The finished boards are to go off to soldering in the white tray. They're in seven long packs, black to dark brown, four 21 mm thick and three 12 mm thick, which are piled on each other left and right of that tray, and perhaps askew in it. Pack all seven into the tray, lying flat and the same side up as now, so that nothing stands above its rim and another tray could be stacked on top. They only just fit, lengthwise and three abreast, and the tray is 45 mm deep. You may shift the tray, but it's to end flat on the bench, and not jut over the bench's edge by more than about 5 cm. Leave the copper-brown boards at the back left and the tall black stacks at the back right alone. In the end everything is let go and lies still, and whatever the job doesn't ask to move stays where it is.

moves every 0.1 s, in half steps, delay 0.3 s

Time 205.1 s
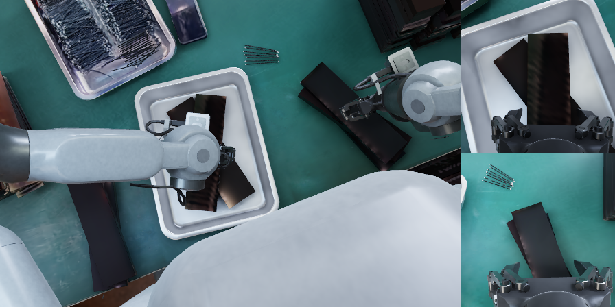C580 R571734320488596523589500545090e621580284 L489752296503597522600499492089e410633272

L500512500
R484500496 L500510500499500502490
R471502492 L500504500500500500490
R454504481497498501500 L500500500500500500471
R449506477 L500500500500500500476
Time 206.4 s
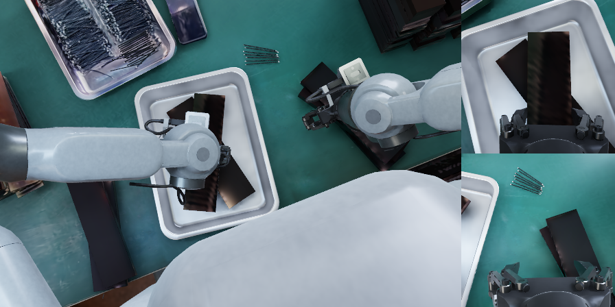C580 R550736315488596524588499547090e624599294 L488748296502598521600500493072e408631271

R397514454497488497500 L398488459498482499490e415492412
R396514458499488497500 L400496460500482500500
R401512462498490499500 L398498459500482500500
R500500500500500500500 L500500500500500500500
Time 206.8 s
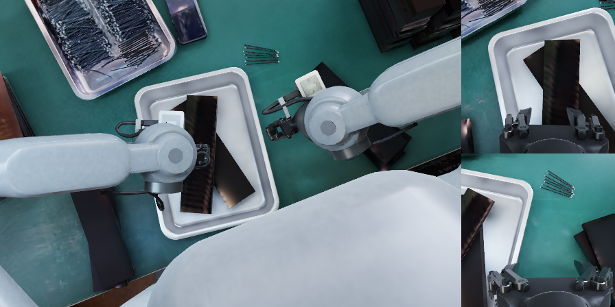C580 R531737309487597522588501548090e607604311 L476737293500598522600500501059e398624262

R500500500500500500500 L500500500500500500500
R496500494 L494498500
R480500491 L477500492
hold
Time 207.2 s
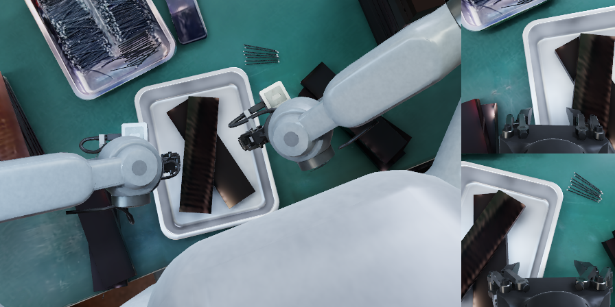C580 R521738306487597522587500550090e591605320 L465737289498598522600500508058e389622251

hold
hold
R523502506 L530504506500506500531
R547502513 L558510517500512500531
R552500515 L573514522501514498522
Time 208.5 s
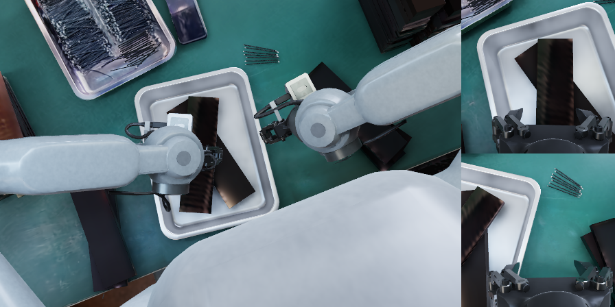C580 R531739309487597522587500550090e603603314 L483742294502597522600499496088e402628266

L508516503
L503514503e511496510
L500514500e510494508
L497512501
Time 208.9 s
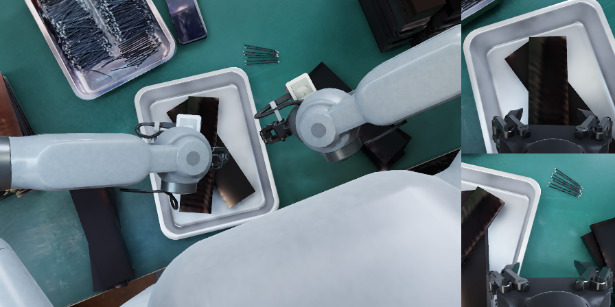C580 R531739309487597521587501550090e603603314 L486747294502597522600499494088e405631269

L497512501
L499512502
L500514500
L500510500
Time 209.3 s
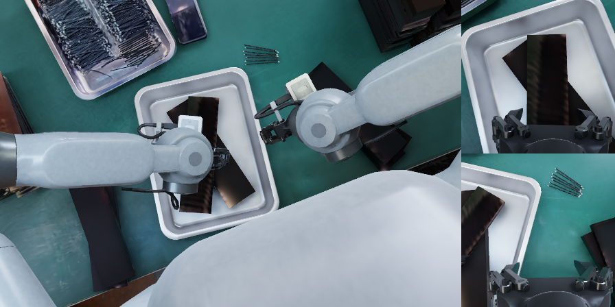C580 R531738309487597521587501550090e603603314 L486749295502597522600499494088e407631270

L500506500
hold
hold
hold
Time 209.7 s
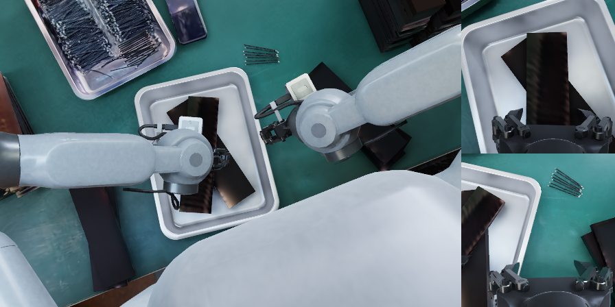C580 R531738309487597521587501550090e603603314 L486751294502597522600499494088e407632270

L497510501
L495518502
L495514502
L497504501
L500500500500498500469
L500500500500498500469
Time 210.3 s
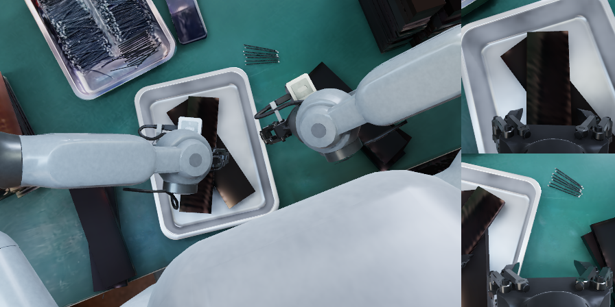C580 R531738309487597521587501550090e603603314 L485753295502597522600499494088e407633270

L500500500498500499478
L500500500500500500487
L500500500500500500487
L500500500500500500487
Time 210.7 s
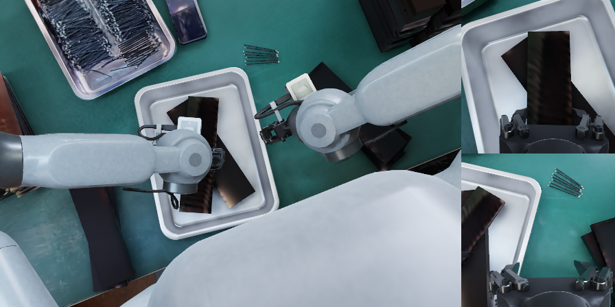C580 R531738309487597521587501550090e603603314 L485754295502597522600499494072e407634270

L500482500
L500464500
L497434501
L496416501500498500490
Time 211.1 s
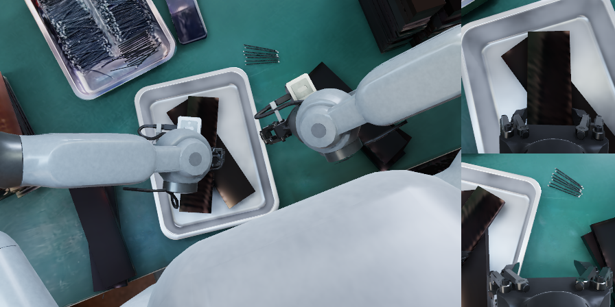C580 R531738309487597521587501550090e603603314 L485753295502598522600499494072e407633270

R477502492 L461430490503492499490
R454502486500498500500 L428454481503488499490
R426506475498494499500 L406480466500484500490
R408508471499492497500 L407492464500482500490
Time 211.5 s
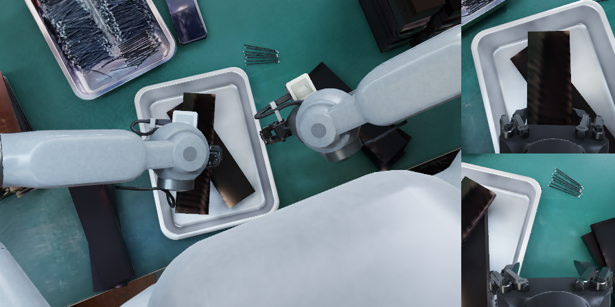C580 R530738309487597521587501550090e601603314 L483741294501598521600500496072e403626267

R395510466501492498500 L403498463500482500490e431494403
R390510463500492500500 L403498463500482500490e436494394
R393510461498490499500 L407498464500482500490
R394510464500492500500e401554520 L410498467500484500490
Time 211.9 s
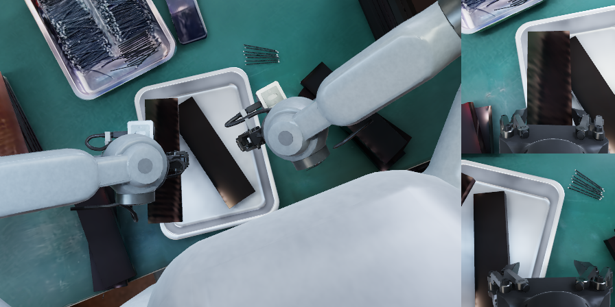C580 R516739305487597521586500551090e585605322 L464737288499598522600500508072e390621251

R411508470500494500500e429558513 L427498474501486498490
R427508467 L442498479501488498490
R460506481 L470498489
R483502494e491514501 L490498498
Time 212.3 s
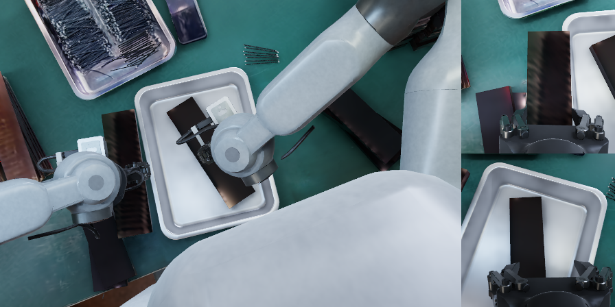C580 R497741299487597521584499555090e564612327 L445737281496598521598500520072e379619232

Re504510501
hold
hold
hold
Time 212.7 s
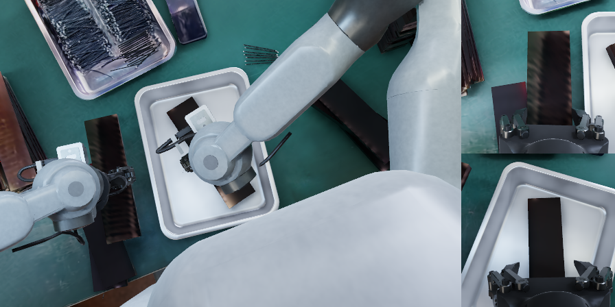C580 R490741296487597520583500556090e558617328 L440737279496598521597499524072e377619223

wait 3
R500522500
R500540500
R505534498
R505530498e510538502
R500530500e512540502
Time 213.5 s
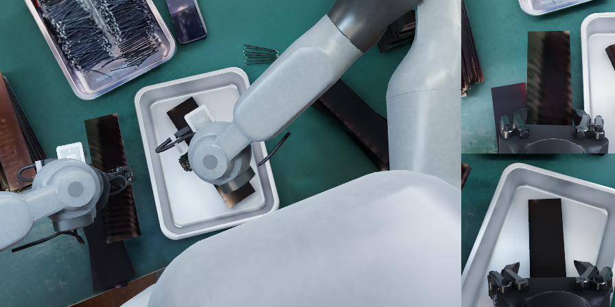C580 R489743296486597520583500555090e558619328 L440737279496598521597499523072e377619223

R503532497
R503524499
R503520499
R503514499
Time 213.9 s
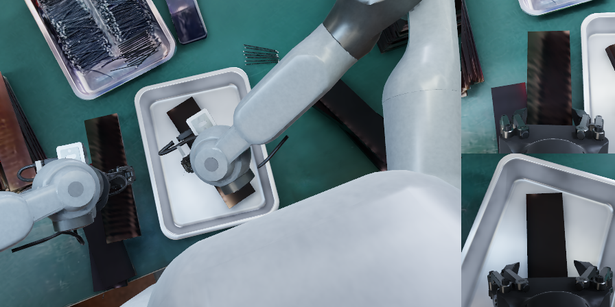C580 R490750296487597520583500556090e558625329 L440737279496598521597499523072e377619223

R501512498
R501512498
R501514498
R501514498
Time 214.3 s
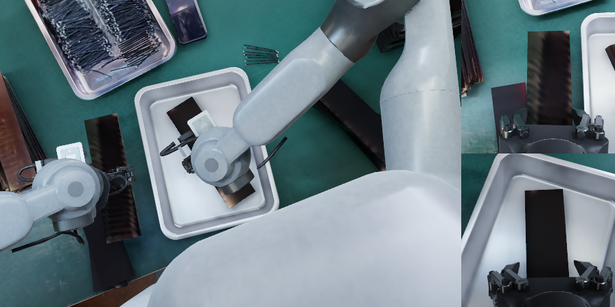C580 R490753296487597520583500555090e557628329 L440737279496598521597499523072e377619223

R503512499
R503508499
R501506498
hold
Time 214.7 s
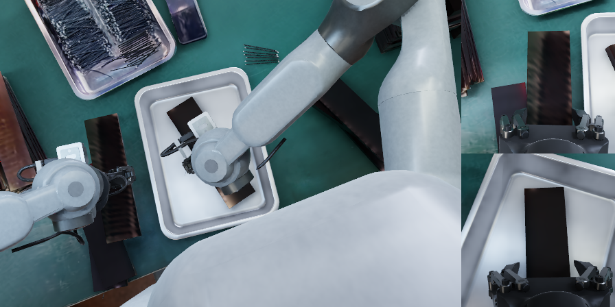C580 R490755296487597520583500555090e557629328 L440737279496598521597499523072e377619223

Re494492500
Re496490501
hold
hold
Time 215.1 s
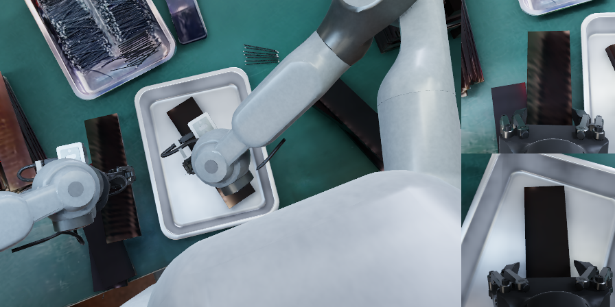C580 R490756296487597519583500555090e556630328 L440737279496598521597499523072e377619223

hold
R500504500
R500510500
R500508500
R503506499
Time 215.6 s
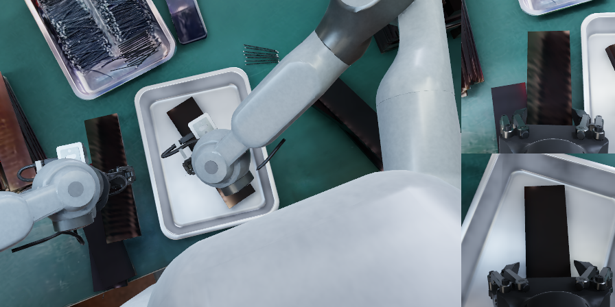C580 R490756296487597519583500555090e555629328 L440737279496598521597499523072e377619223

R501502498499500502468
R501502498499500502468
R503502497500500500477
R502502494500498500487
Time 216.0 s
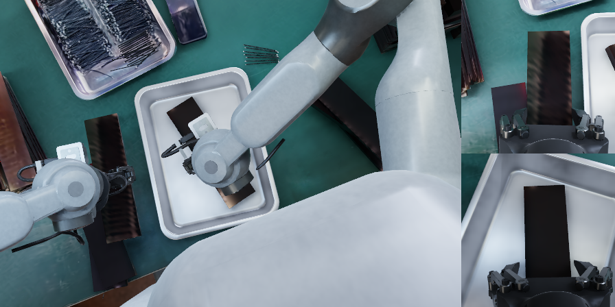C580 R490757296486597520583500555086e555630328 L440737279496598521597499523072e377619223

R502502494500498500487
R502502494498500499487
R501496496498508499490
R499490496498516499490
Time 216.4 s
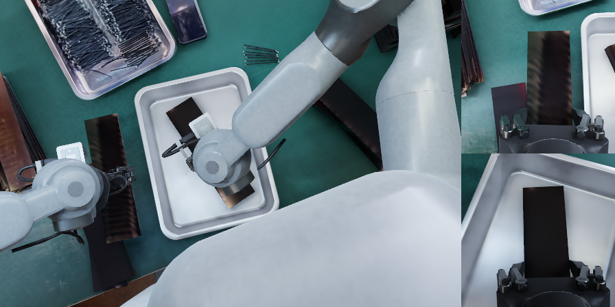C580 R489757297486597520583501555072e555630328 L440737279496598521597499523072e377619223

R492490497500526500490
R485492501501530503490
R481498500501532503490
R485498501502534501490
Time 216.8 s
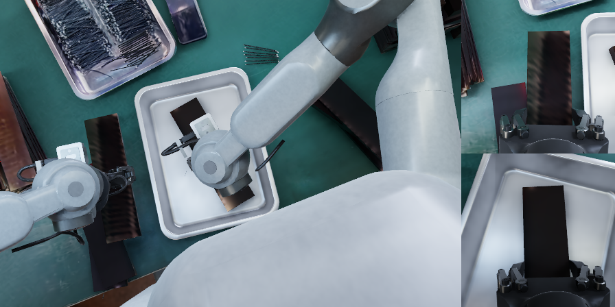C580 R491756296489597520588500548072e555631328 L440737279496598521597499523072e377619223

R485502501502524501490
R487506502501514503490e501532496
R492504504499506502490e510528497
R494502504
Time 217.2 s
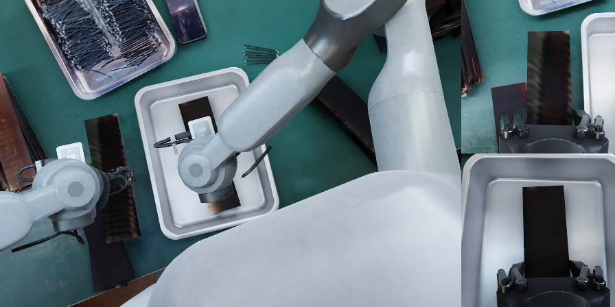C580 R489756295493597523596500528072e553636328 L440737279496598521597499523072e377619223

R494500506
R494500506
R494500506
R495500507
